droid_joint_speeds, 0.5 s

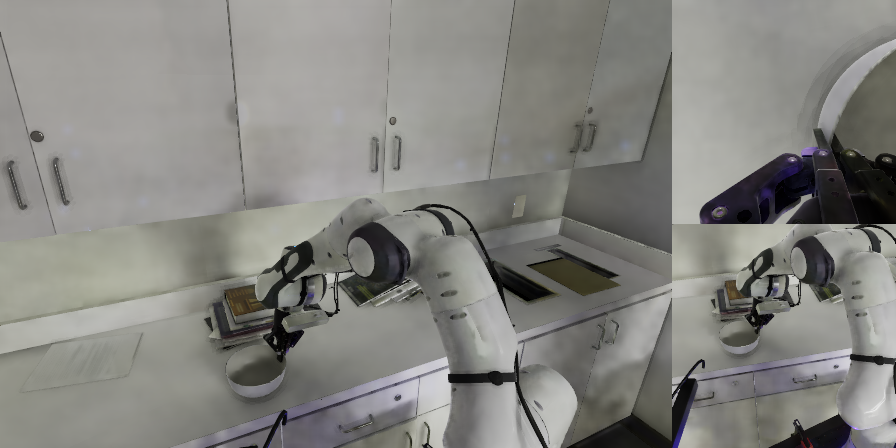R joints -2 35 2 -103 15 138 -12, 655 27 52, 0 19 -98, 2 98 19, 3. Camera -178 493 837, 73 -59 -36, -63 -78 0

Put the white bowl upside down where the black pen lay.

[0.34, -0.31, -0.33, -0.15, -0.63, -0.14, 0.46, 1.00]
